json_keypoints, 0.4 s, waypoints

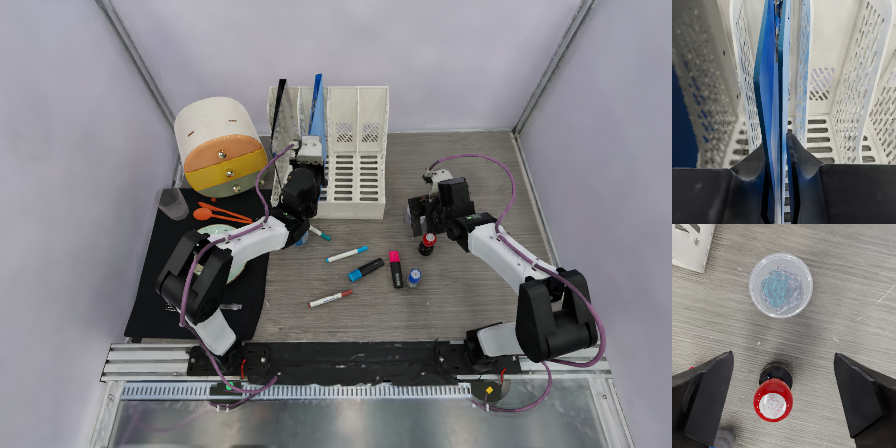R 344 -216 94, 67 17 -73, 25 -97 0, 84. L 464 90 230, 100 -6 0, -6 -100 -1, 7. Camera -160 8 963, 50 3 -87, 0 -100 -3
{"right": {"points": [264.0, -236.6, 181.1, 331.2, -165.7, 94.2, 356.9, -266.2, 94.0]}, "left": {"points": [344.1, 96.8, 230.3, 463.1, 76.3, 229.8, 464.7, 103.3, 230.1]}}

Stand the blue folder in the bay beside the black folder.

{"right": {"points": [264.0, -236.6, 181.1, 331.1, -165.3, 94.2, 357.0, -266.6, 93.9]}, "left": {"points": [344.0, 97.4, 229.1, 463.5, 82.6, 227.8, 464.3, 102.6, 228.1]}}
